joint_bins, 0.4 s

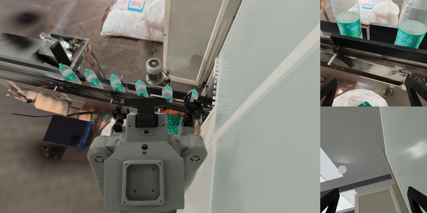R joints 25 5 -6 147 -9 40 0, 292 -279 704, 30 -17 94, -6 -99 -16, 89. L joints -32 4 2 -127 5 26 -1, 439 241 262, 93 0 -36, 1 -100 2, 89. Camera -189 -46 1488, 47 -2 -89, -2 -100 1

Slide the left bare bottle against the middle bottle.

128 128 128 128 129 128 127 252 133 129 126 129 128 135 129 252
